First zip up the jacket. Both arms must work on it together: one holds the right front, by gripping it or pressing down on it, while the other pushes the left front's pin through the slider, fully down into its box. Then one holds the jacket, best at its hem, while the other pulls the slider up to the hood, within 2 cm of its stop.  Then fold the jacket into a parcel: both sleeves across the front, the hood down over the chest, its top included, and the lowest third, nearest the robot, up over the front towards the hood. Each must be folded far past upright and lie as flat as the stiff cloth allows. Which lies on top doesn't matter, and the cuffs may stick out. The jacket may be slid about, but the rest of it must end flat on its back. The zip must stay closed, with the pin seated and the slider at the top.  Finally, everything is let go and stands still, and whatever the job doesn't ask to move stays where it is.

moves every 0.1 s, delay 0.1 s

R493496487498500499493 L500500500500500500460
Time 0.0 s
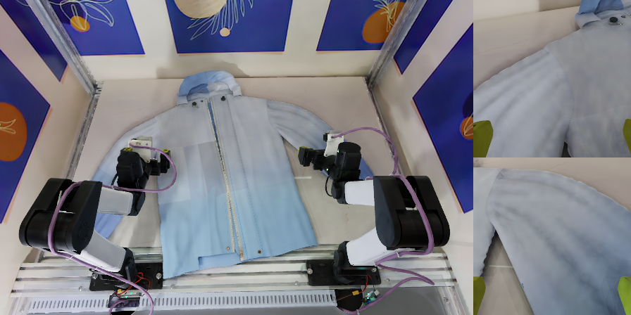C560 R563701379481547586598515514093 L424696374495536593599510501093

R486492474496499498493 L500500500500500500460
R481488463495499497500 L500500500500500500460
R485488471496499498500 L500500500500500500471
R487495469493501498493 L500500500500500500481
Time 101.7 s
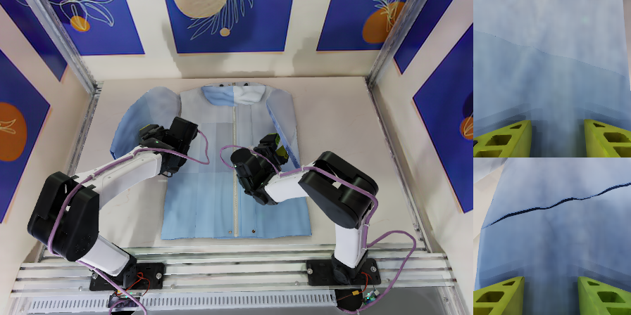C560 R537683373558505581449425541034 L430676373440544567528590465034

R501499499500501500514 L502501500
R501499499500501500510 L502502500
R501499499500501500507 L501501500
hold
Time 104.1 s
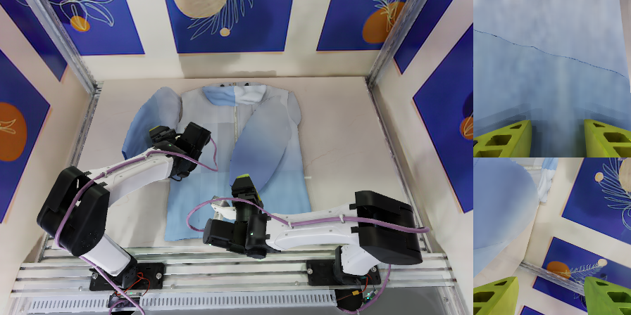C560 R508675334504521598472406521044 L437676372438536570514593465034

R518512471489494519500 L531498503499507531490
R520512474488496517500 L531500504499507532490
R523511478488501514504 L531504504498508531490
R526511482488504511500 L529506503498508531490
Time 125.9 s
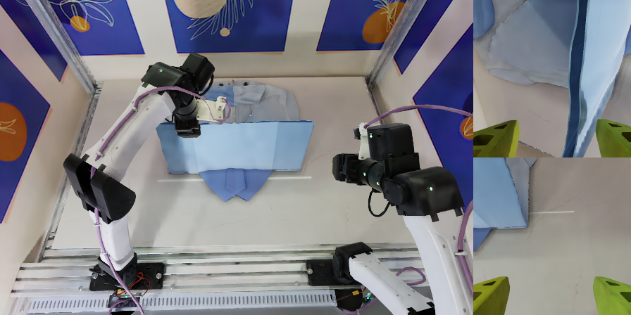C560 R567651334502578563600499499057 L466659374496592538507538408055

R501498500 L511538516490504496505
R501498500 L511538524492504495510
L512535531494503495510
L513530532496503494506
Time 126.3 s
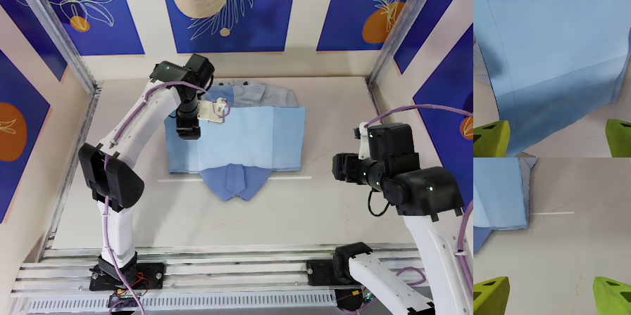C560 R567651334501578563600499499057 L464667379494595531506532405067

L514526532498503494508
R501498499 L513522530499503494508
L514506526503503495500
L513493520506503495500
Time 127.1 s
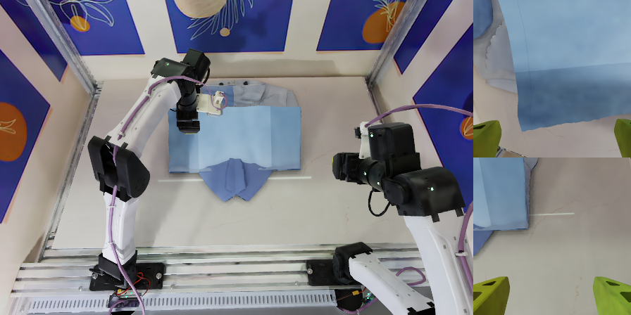C560 R567650334501577564600500498057 L461670389495593535506536407080

L480477500517495493500
L474485494515494494500
L471482496516492493500
L472481498517492493500
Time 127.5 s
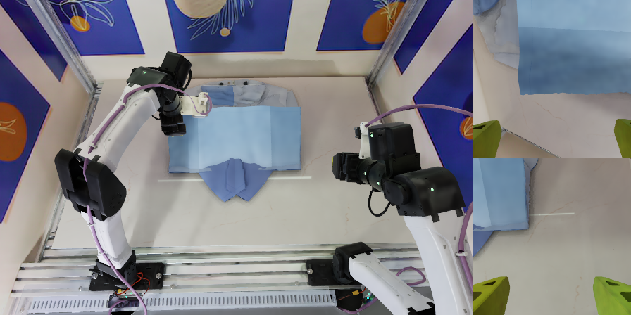C560 R567650334501577564600500498057 L453665385494590544511544411080

L475482498517493493500
L485487502514496494500
L490488504512497494500
L492491505511497495500
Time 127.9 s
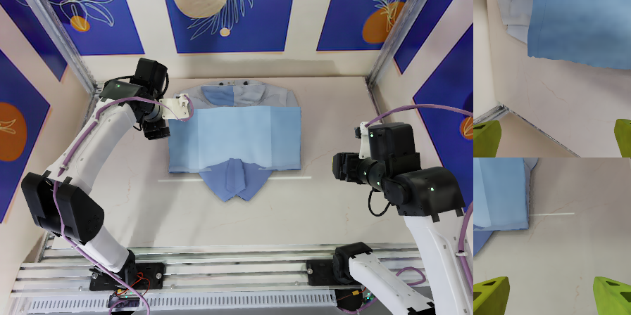C560 R567650334501577564600500498057 L441659380492584554520555419080

L491494503510497495500
L492493502509498495500
L495491504509498495500
L498492505509499496500
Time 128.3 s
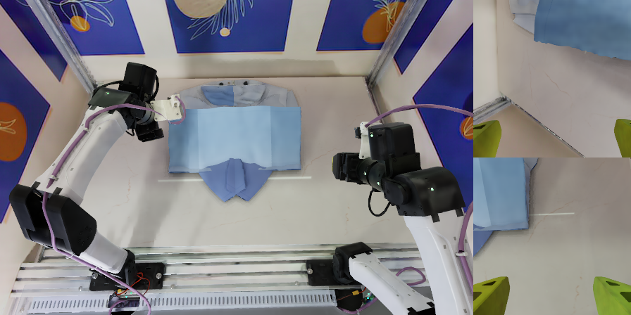C560 R567650334501577564600500498057 L436658378490581558524559423080

L499495505508500496500
L499496505507500496500
L498495505507499496500
L499494505507500496500
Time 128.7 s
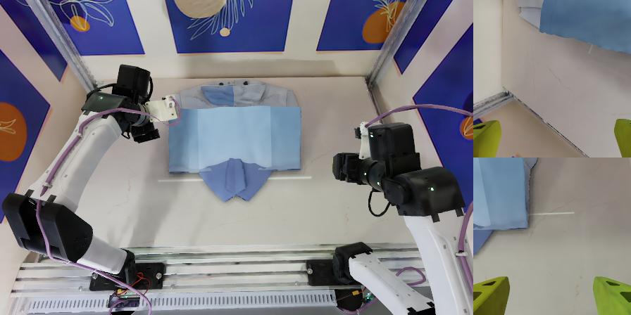C560 R567650334501577563600500498057 L433657377489579560526561425080

L502496506506501496500
L504496507506501496500
L506498508505502496500
L507498507505502496500
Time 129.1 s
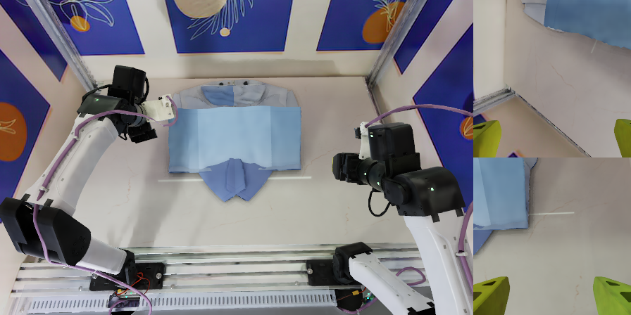C560 R567650334501577563600500498057 L431656377488578562528562427080

L507498507505502496500
L507498507505502496500
L507498507504502497500
L506497506503501497500
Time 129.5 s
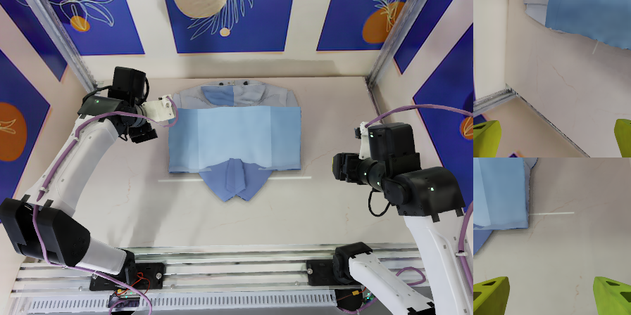C560 R567650334501577563600500498057 L431656377489577563528564428080

L505498504502501497500
L504499502
L503500500
L502501499
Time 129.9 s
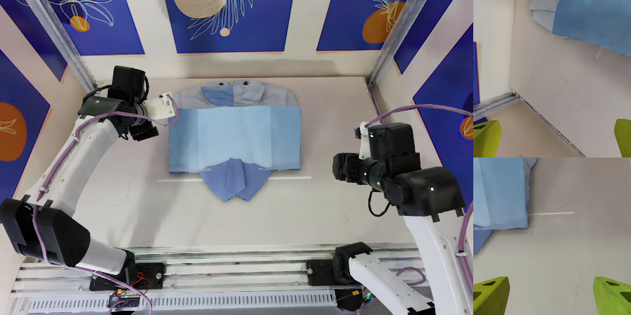C560 R567650334501577563600500498057 L432655379491575565528565429080

hold
hold
hold
hold
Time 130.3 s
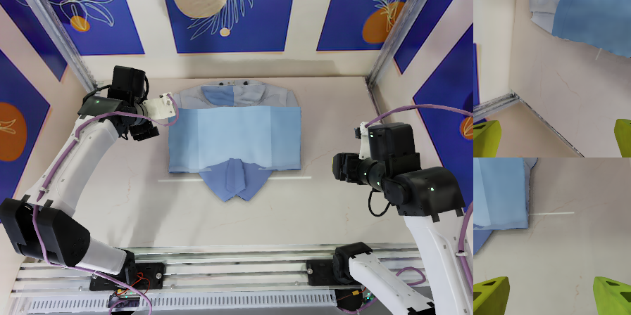C560 R567650334501577563600500498057 L433655379491575565528565429080

hold
hold
hold
hold
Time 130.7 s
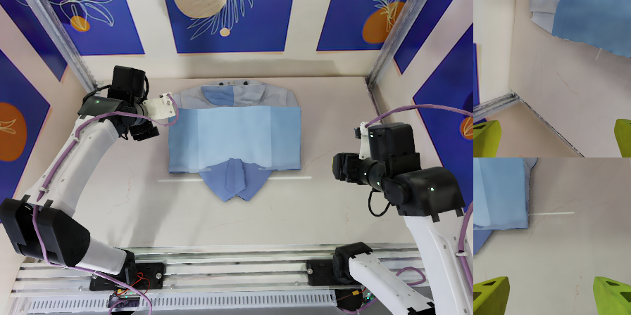C560 R567650334501577563600500498057 L433655379491575565528565429080

hold
hold
hold
hold
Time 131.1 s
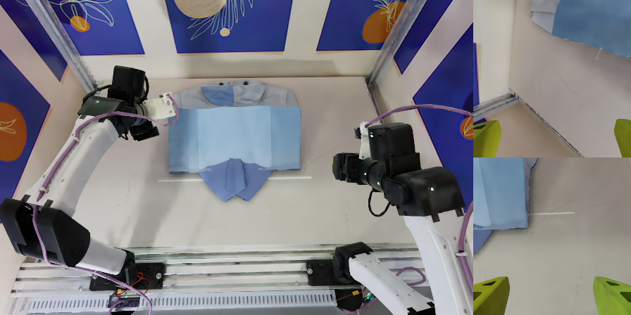C560 R567650334501577563600500498057 L433655379491575565529565429080

hold
hold
hold
hold
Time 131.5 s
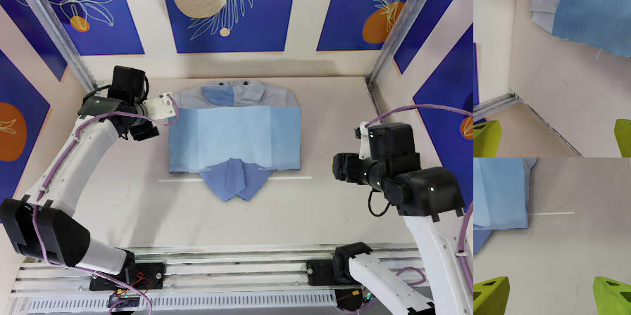C560 R567650334501577563600500498057 L433655379491575565529565429080

done
